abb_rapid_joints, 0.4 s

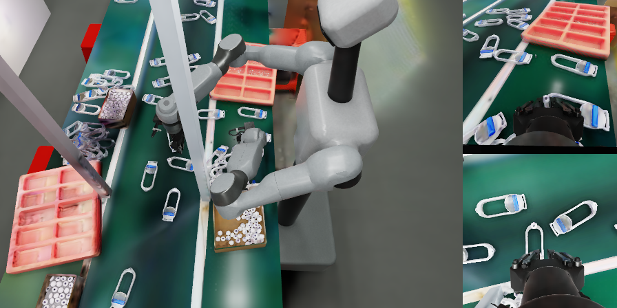R joints 16 67 -59 69 165 -29 81, 554 -75 79, 0 0 -100, -20 -98 0, 19. L joints -11 -78 89 -105 -84 22 -31, 278 -214 22, 18 -63 -76, -96 -26 0, 17. Camera 306 632 1272, 1 -51 -86, -100 -3 0
T_ROB_R: MoveAbsJ [16.0,66.9,-58.5,68.7,165.3,-29.5,81.2], vmax, fine, tool0;
T_ROB_R: g_MoveTo 19.5;
T_ROB_L: MoveAbsJ [-10.6,-78.4,89.3,-105.2,-84.2,22.2,-30.7], vmax, fine, tool0;
T_ROB_L: g_MoveTo 17.5;

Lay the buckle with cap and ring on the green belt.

T_ROB_R: g_MoveTo 20.4;
T_ROB_L: MoveAbsJ [-11.2,-78.1,88.8,-106.1,-85.0,23.0,-30.9], vmax, fine, tool0;
T_ROB_L: g_MoveTo 3.4;
